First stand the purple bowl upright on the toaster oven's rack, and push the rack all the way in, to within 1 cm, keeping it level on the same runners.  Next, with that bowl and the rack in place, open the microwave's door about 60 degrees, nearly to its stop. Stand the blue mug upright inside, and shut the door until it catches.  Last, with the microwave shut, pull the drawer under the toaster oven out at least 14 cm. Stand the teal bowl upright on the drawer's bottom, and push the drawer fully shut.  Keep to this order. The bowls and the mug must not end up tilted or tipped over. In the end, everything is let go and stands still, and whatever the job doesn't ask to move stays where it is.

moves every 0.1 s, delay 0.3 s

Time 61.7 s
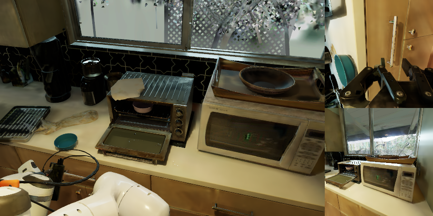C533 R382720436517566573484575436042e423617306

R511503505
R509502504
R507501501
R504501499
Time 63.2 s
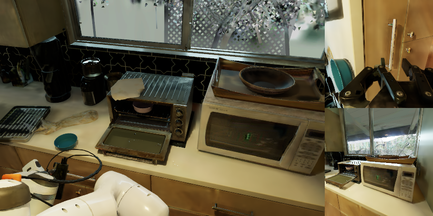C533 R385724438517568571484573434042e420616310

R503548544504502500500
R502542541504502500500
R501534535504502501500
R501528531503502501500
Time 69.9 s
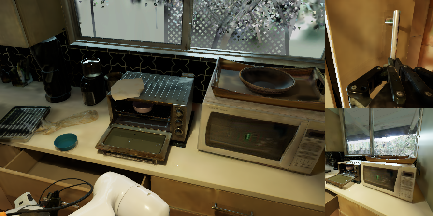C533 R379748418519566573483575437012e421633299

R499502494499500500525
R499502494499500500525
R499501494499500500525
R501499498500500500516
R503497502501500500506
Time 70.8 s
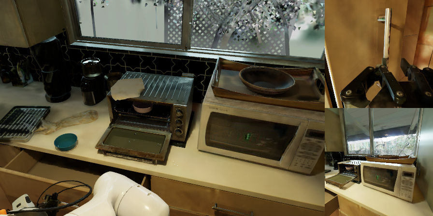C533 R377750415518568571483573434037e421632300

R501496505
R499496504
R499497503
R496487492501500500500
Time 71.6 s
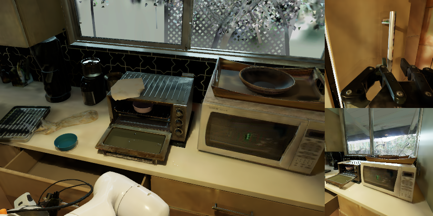C533 R378748416518567572482574435037e422631299

R499446484496531522500
R502451492494534524500
R503456496494536525500
R502458498493536525500
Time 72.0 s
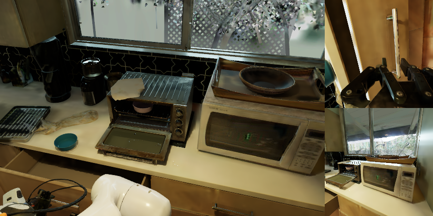C533 R374732412521566572464574443037e429626295

R499460497493536526500
R498462499493536526500
R498464502492535526500
R500468509491535526500
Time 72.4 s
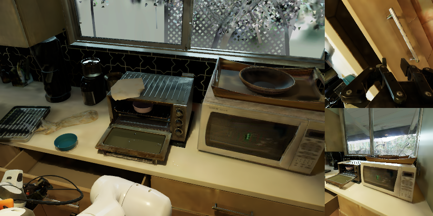C533 R374716415526573563430559461037e432618296

R501471514490535526500
R503476522488534526500
R504480528487534527500
R504483533486534528500
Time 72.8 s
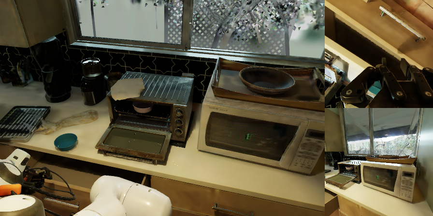C533 R375703419525581552408536488037e433612299

R504485535485533528500
R503486535485533528500
R501485535485532529500
R499484535485532530500
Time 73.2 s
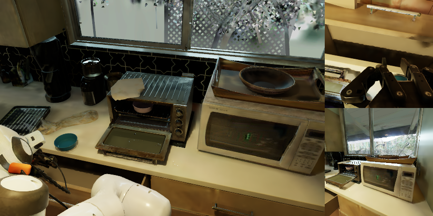C533 R379695430518590540403511520037e430606307

R498483536485532530500
R498483536485531529500
R497482536486530529500
R494484530488524525500
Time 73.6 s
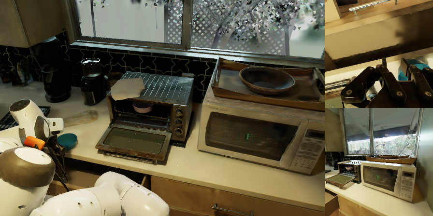C533 R384690444504596528415489551037e428598319

R492487523490518521500
R488491511492511514500
R486495502494505509500
R485497497496502506500
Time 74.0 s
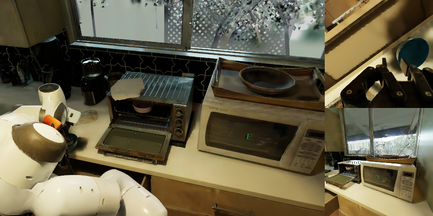C533 R388685456487597521438476575037e428591331

R486498496497500504500
R487498496497500504500
R487498496497499503500
R489499497497499503500
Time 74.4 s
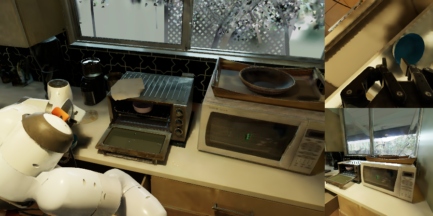C533 R388684459482597519446474580037e430589336

R493500498
R497501500
hold
hold
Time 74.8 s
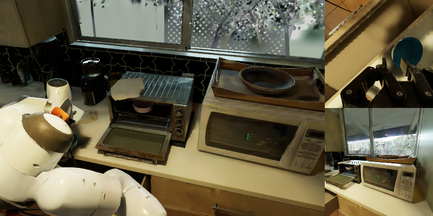C533 R385683458480596517446474580037e430589336

hold
hold
hold
hold
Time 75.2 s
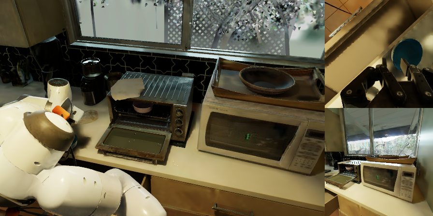C533 R385683458478596516446475581037e430588337

hold
R499510507
R498521514
R496534523
R496542530
R495542527
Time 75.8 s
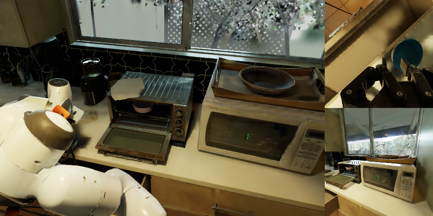C533 R384685458479597515446476580037e429588338

R494538523
R493530516
R493525512503500500500
R495515509503500500500
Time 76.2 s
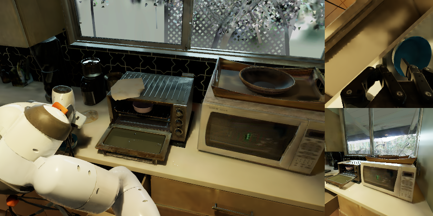C533 R384697464479597514446477581037e424591347

R498508507504501499500
R501503507504501499500
R502501507504501499500
R503501506504501499500
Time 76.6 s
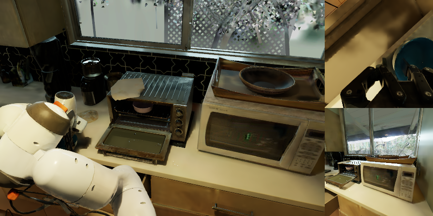C533 R381704466478597513446477581037e422593353

R503501506504500499500
R503502505503500498500
R504503502
R504503501
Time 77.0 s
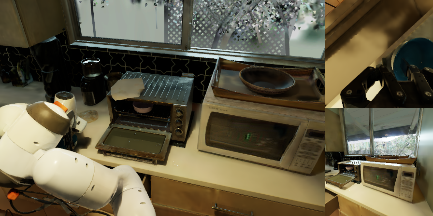C533 R381704467477596514446476581037e422593353

R503502500
R502501500
hold
hold
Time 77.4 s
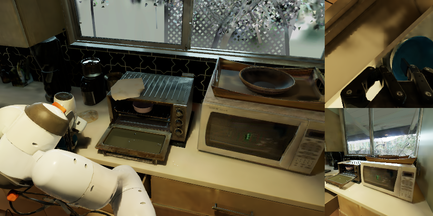C533 R381705468479596516446475580037e421594353

hold
hold
R500499499500500501463
R500499499500500501463
R500499499500500501466
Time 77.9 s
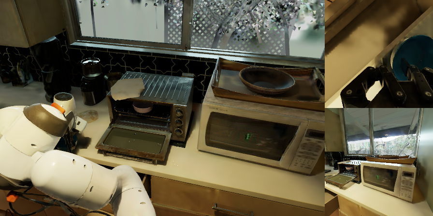C533 R382705468479597516445475580037e420594352

R500499498500500501476
R499499498500500501486
R499499498
R499499498
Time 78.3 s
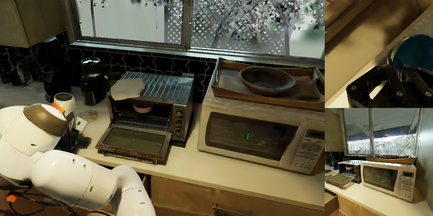C533 R382705468479596516446475580009e420594352

R499499498
R499499498
R499499498
R499499498
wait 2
